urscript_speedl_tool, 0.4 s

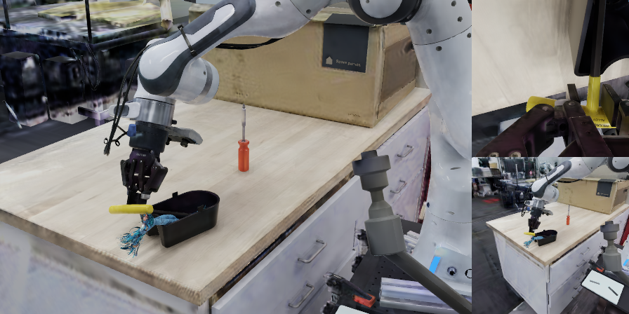R -207 539 1029, -17 90 -41, 70 -18 -69, 27. Camera 620, 0 39 92, 100 0 0

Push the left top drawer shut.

speedl(in_tool([-0.001, 0.000, -0.001, 0.00, 0.00, 0.00]), a=5)
rq_move(178)
